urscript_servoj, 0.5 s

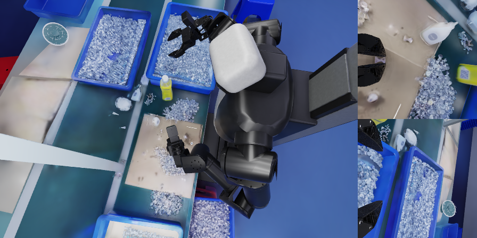R joints 18 -7 -28 -154 19 71 59, 381 -344 219, 80 19 -57, 25 -97 3, 92. L joints 23 20 -20 -136 -44 55 -64, 269 97 21, 25 -48 -84, -89 -46 -1, 12. Camera 192 299 1047, 6 -30 -95, -98 -19 0
servoj([0.3086, -0.1260, -0.4836, -2.6882, 0.3300, 1.2316, 1.0337]) # right
rq_move(0) # right
servoj([0.4058, 0.3562, -0.3461, -2.3791, -0.7691, 0.9563, -1.1232]) # left
rq_move(222) # left

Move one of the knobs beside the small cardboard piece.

servoj([0.4051, 0.3741, -0.3558, -2.3788, -0.7500, 0.9715, -1.0990]) # left
rq_move(178) # left
